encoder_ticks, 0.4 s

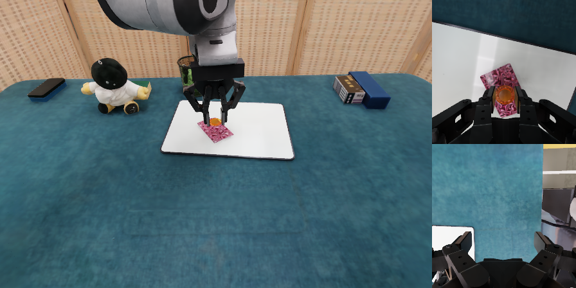R joints 1 -40 -1 -153 -1 113 45, 337 -255 310, 2 1 -100, -100 0 -2, 85. L joints -12 30 -10 -115 7 144 98, 555 18 52, -2 -2 -100, -18 98 -1, 27. Camera 107 -14 368, 75 5 -66, 6 -100 -1
2055,1589,2035,310,2042,3339,2558,85,1913,2389,1929,735,2124,3689,3162,27

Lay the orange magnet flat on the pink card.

2055,1589,2035,310,2042,3339,2558,85,1898,2421,1945,753,2151,3707,3153,26
